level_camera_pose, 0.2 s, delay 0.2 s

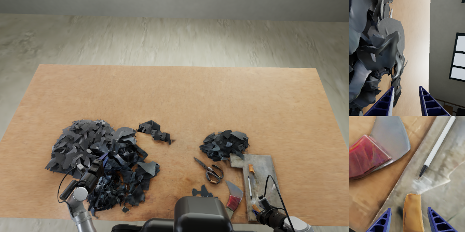R 468 1263 101, -24 86 45, 88 -1 48, 46. L -405 1148 371, 20 41 89, 9 -91 40, 33. Camera 1333, 0 87 49, 100 0 0
R617816275476586545588499548046 L399787343520541589509409540033

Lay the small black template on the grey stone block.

R607815278474588540581497559046 L399787343520541589510409540034
